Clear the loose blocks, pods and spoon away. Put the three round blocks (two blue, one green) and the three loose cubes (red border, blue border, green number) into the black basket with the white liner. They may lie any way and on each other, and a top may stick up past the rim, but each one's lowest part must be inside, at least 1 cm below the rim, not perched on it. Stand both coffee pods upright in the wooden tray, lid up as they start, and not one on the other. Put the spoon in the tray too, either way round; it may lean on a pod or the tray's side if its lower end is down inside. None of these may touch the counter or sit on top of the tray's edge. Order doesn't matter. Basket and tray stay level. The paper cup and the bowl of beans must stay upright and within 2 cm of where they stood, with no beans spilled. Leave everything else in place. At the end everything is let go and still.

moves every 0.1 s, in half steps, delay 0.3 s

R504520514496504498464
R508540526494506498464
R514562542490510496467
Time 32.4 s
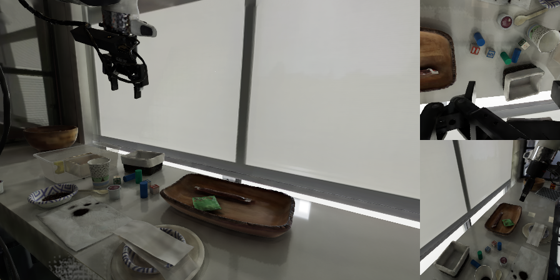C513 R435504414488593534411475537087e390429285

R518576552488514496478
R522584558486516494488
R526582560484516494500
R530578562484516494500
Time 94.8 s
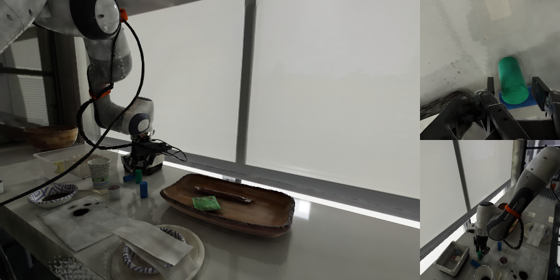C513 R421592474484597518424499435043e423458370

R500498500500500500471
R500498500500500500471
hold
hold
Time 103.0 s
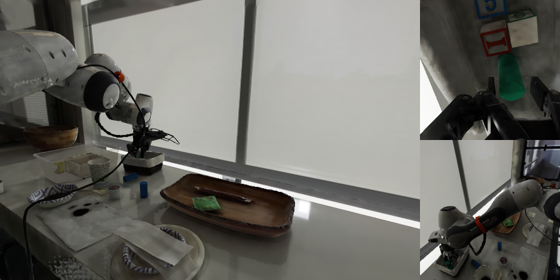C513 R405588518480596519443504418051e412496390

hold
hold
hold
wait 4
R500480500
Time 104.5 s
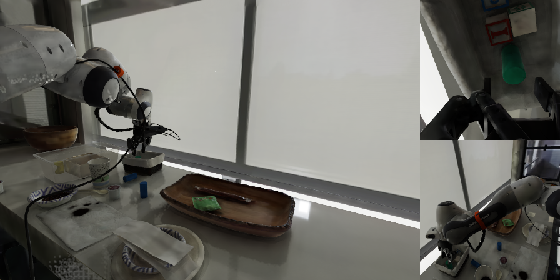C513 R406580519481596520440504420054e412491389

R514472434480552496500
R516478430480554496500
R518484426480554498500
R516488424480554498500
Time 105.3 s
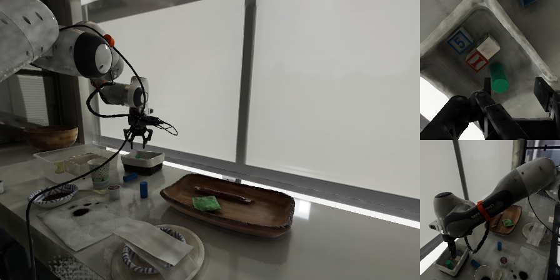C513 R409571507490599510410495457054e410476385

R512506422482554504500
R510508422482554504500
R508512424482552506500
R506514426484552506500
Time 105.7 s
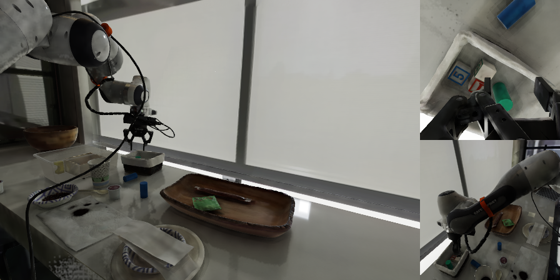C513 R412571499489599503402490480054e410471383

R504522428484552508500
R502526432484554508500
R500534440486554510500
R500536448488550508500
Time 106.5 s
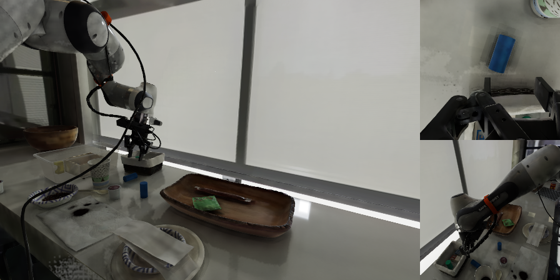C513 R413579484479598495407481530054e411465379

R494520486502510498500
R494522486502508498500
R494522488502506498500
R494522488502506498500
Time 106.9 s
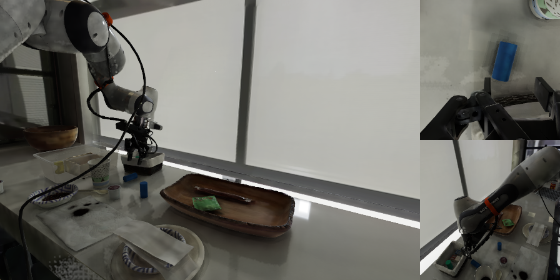C513 R413582482477597495409481537054e412465379

R494520490502506498500
R494514494502506498500
R494512494
R494508496
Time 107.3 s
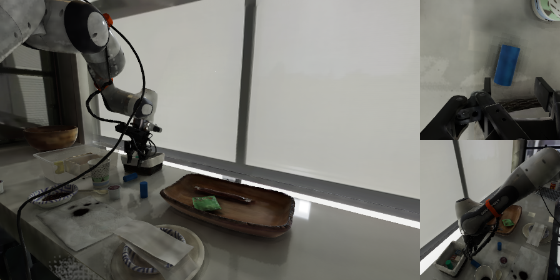C513 R413584481477597495409481537054e412465379

R494508496
R494508498
R494508498
R494506496
R496502496
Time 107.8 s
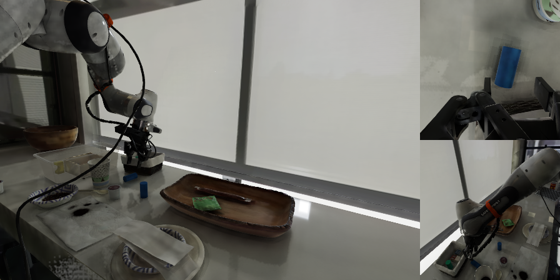C513 R413585481477597495409481538054e412465379

R500498496
R502494496
R502494498
R502494498
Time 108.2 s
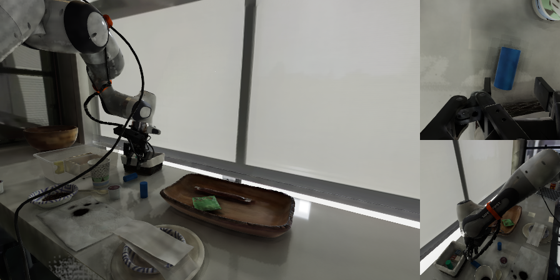C513 R412587481478597496410481540054e411465379

R502498498
hold
hold
hold
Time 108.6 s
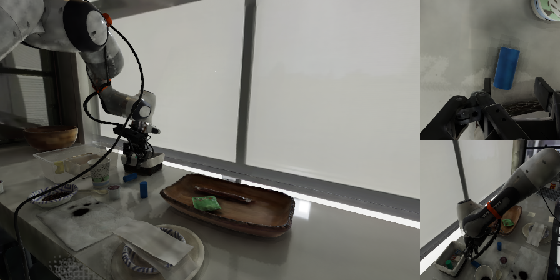C513 R412586481478597497410481540054e411465379

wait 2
R498520498
R494538498500498502500
R492546498500498504500
R490552502
R492550506
R492544508
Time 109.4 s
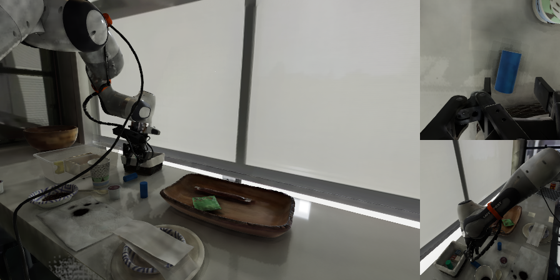C513 R411588479478597496410481540054e411465379

R492536510
R494532510
R494530512504498504500
R494530512504498504500
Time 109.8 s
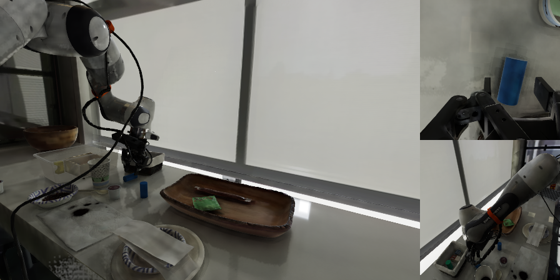C513 R410593478477597495410481540054e412467380

R494530510504498504500
R494524510
R494518510
R496512510
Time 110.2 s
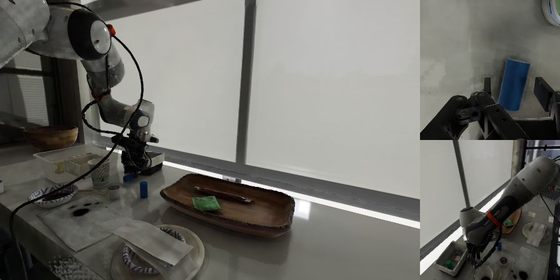C513 R410596478477597496411481540054e412468381

R496510510
R496510510
R496510510
R498508508
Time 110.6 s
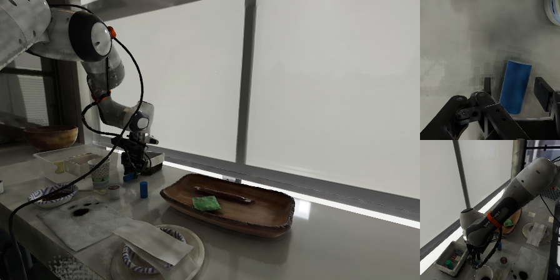C513 R410598478477597496411480540054e412469381

R500504508
R500502508
R500500506
R500498504
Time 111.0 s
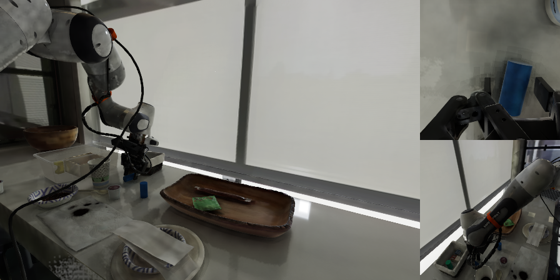C513 R409599479476597497411479539054e412470382

hold
hold
hold
hold
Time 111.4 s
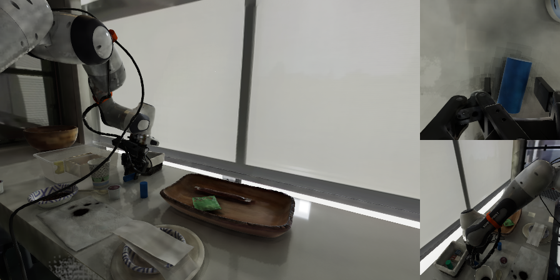C513 R409599480475597497411478539054e412471382

hold
hold
hold
hold
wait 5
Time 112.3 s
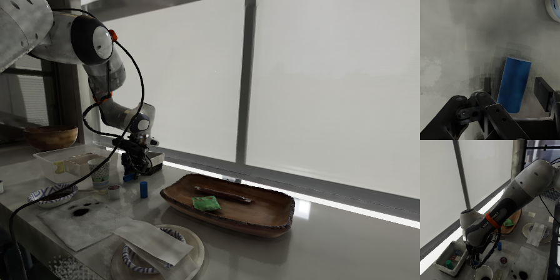C513 R409599480475597497411478539054e412471382

R500500500500500500460
R500500500500500500460
R500500500500500500460
R500500500500500500460
R500500500500500500469
R500500500500500500471
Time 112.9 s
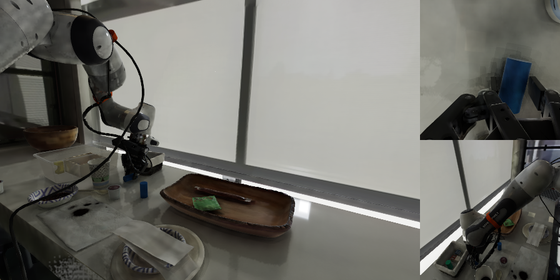C513 R409599480475597497411478539036e412471382

R500500500500500500471
R500500500500500500471
hold
hold
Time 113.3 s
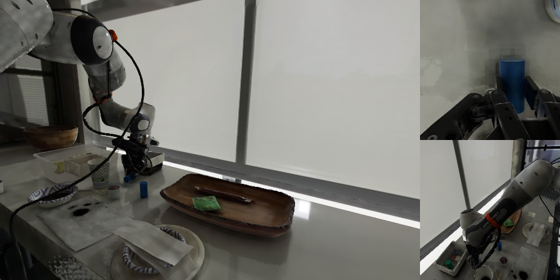C513 R409599480475597497411478539029e412470382

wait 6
R500498500
hold
R506474500
R512450502
R524410502
R532378500
R536356504500500496490
R538350510502498492490
R530376530504498486490
R524408546504496482490
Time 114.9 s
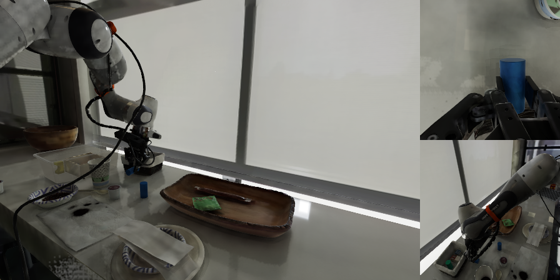C513 R412588481475597497411478539029e413467380

R516452564504498476490
R510482580504498474490
R506510592506498474490
R506528602506500474490
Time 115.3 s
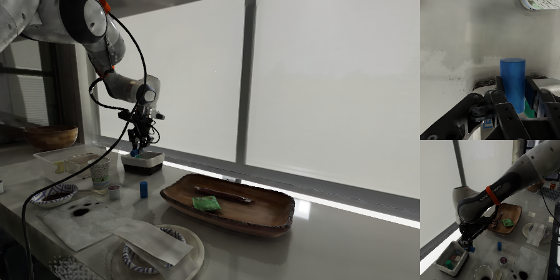C513 R416569487478597500409479537029e412461377

R508548600506500474490
R510562598508500474490
R510572580508500476490
R510574562506500480490
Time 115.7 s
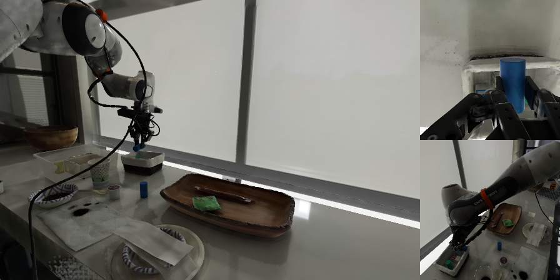C513 R415567498487599503407487534029e409468381

R510566550506502482490
R512542538506502486490
R512532532506502488490
R512526526506502490490
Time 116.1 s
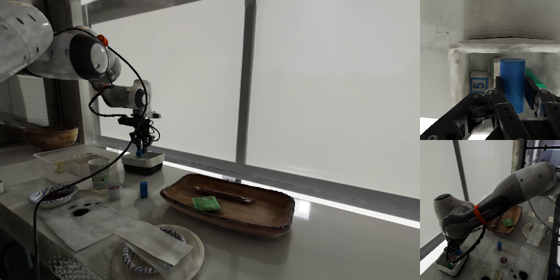C513 R415577506495600504406494532029e406481387

R510526522506504490490
R510528518506504490490
R508526518506502492490
R508526516504502492490
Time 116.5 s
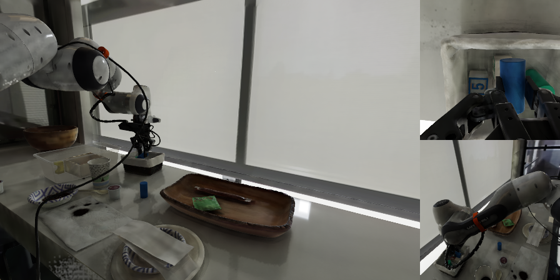C513 R415582508497600505405495532029e406487389

R508524516504502492490
R508524516504502492490
R508518516504502492490
R508512516506502492490
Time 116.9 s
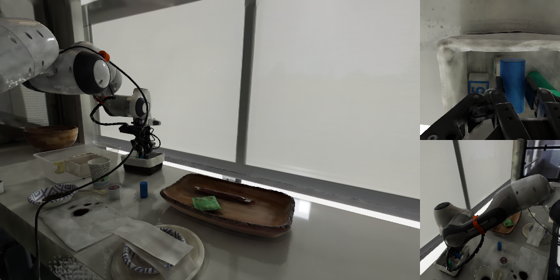C513 R415585509497600505405495532029e406490390

R508506516506502492490
R508504514506502492490
R508504514504502492490
R508504512504502492490
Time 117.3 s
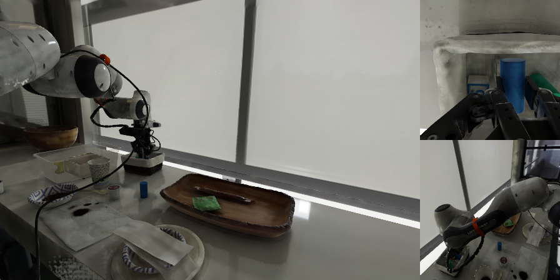C513 R415587509497600505405495532029e406491390

R506504510504502492490
R502504508502502494490
R500502504
hold
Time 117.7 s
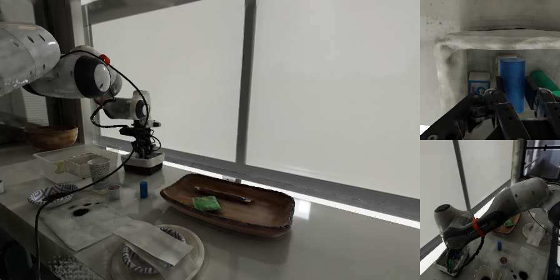C513 R416587510499600506405497533029e406492390

hold
hold
hold
hold
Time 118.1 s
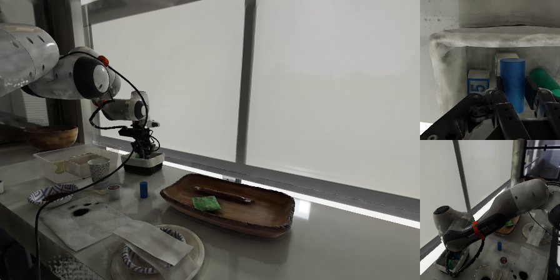C513 R416588511501600507406499533029e405493390

hold
hold
R500500498500500502514
R500500498500500502512
R500500498500500502512
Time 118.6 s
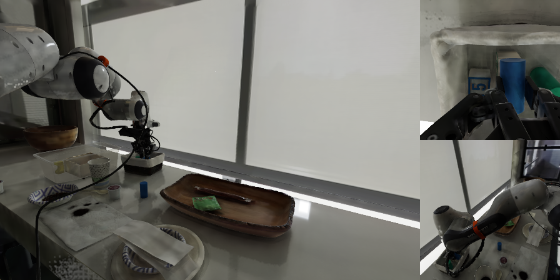C513 R416588511501600507406499533029e405493390

R500500498500500502506
hold
hold
hold
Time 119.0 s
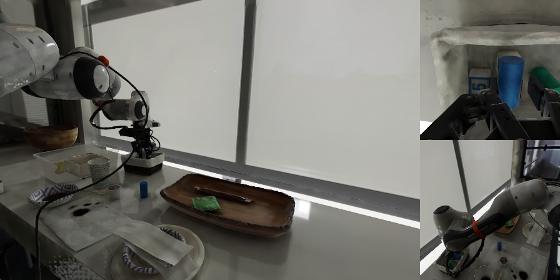C513 R417588511501600507406499533040e405493390

R496500498
R496500498
R496500498
hold
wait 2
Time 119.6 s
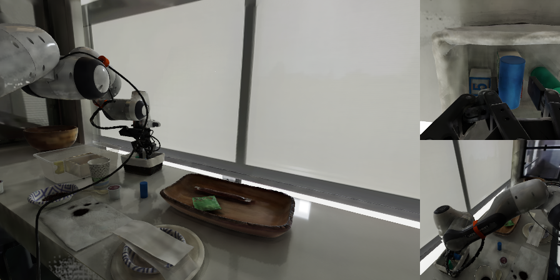C513 R417588511501600507406498533041e405492390

R500474494
R502450490
R506426470
R512408450502500498500
R516416426
R520430404504498498500
R522452386
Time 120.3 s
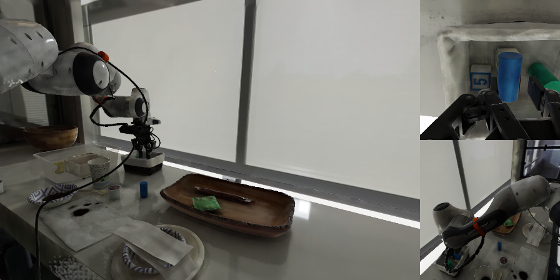C513 R417583511501600508406498534041e405488389

R527470376502498496500
R527482370502498496500
R527488372504498494500
R527492374506498494500
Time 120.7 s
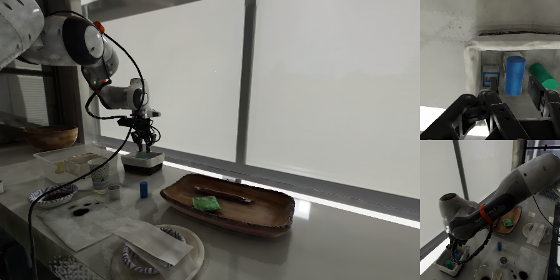C513 R420574503501599511406497534041e406470383

R529492376506498494500
R529492378506496494500
R531492382506496494500
R530492384506496494500
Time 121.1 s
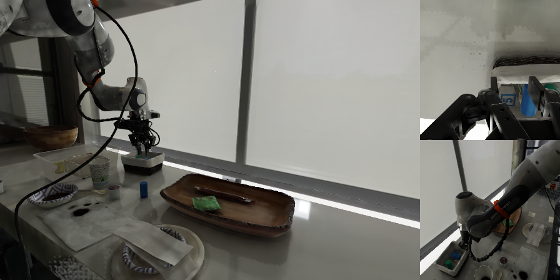C513 R423574488502599513406498535041e406457374

R530492388506496494500
R530490390506496494500
R530490392508498494500
R530490394508498494500
